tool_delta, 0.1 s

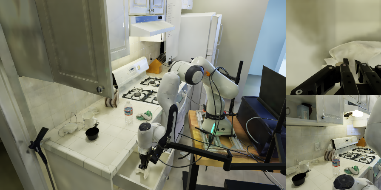R 13 922 791, 0 100 0, -45 0 -89, 13. Camera 780, 0 43 90, 100 0 0

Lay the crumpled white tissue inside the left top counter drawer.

R500500498500500500488
